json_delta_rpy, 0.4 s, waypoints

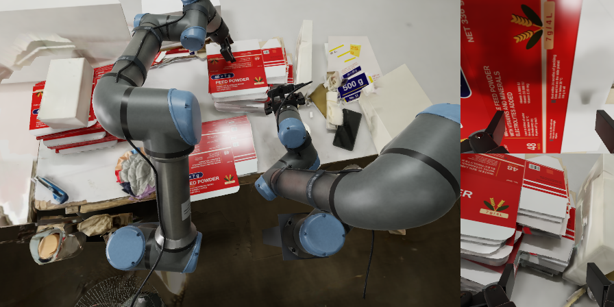R 506 -243 132, 78 -12 -62, 9 -95 30, 71. L 734 -70 115, 1 -42 -91, 100 4 -1, 87. Camera 6 -18 979, 32 -2 -95, -6 -100 0

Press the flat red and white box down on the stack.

{"right": {"position": {"x": -27.0, "y": -17.3, "z": 58.5}, "rotation": {"roll": 0.0, "pitch": -0.1, "yaw": 0.0}, "grip": 0.99}, "left": {"position": {"x": 1.2, "y": -0.1, "z": 65.6}, "rotation": {"roll": 0.0, "pitch": -0.4, "yaw": 0.0}, "grip": 0.99}}
